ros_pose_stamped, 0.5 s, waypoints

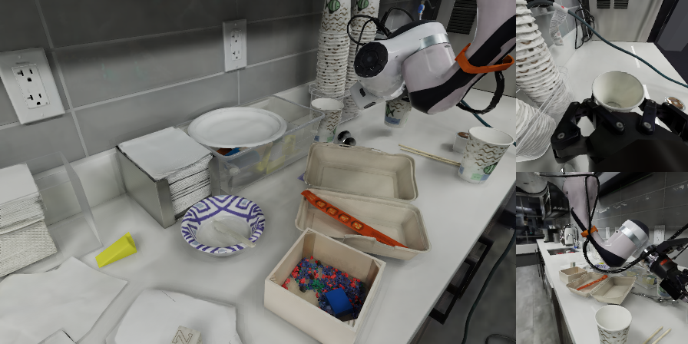R 529 -461 113, -10 -87 -48, -99 12 -1, 81. Camera 398 502 439, 45 -70 -55, -84 -54 1
pose: {position: {x: 0.5294, y: -0.4610, z: 0.1131}, orientation: {x: 0.570, y: -0.645, z: 0.342, w: 0.377}}
gripper: {position: 0.0813}

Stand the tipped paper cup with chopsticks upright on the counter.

pose: {position: {x: 0.5234, y: -0.4553, z: 0.0851}, orientation: {x: 0.592, y: -0.619, z: 0.363, w: 0.366}}
gripper: {position: 0.0816}
